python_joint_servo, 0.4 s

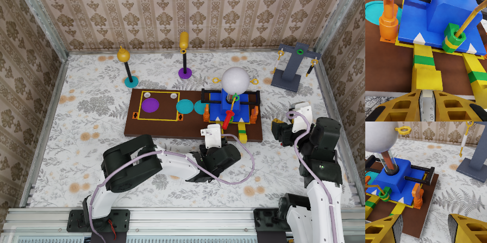R joints -12 36 29 -21 -24 -12, 265 -292 198, 87 22 -44, 24 -97 -1, 43. L joints -70 120 64 12 -46 -55, 275 -104 50, 84 -23 -49, -8 -95 32, 9. Camera -171 2 959, 50 3 -87, 0 -100 -3
right.servo_j([-0.203, 0.621, 0.507, -0.371, -0.420, -0.201])
right.gripper.move(0.043)
left.servo_j([-1.215, 2.086, 1.123, 0.204, -0.800, -0.959])
left.gripper.move(0.009)

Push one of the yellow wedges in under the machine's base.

left.servo_j([-1.158, 2.120, 1.149, 0.273, -0.760, -0.912])
left.gripper.move(0.008)
